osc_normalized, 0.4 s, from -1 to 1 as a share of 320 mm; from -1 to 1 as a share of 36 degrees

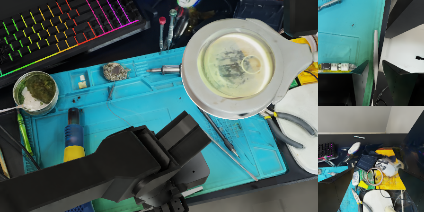R 351 -318 247, 75 -3 -66, -4 -100 0, 86. L 159 -36 25, 4 -25 -97, -98 -19 1, 26. Camera -50 25 792, 44 -9 -89, -20 -98 1

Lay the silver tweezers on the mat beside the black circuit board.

[0.000, 0.000, 0.000, 0.000, 0.000, 0.000, -1.00, 0.001, -0.004, -0.017, 0.006, 0.003, -0.001, 0.40]
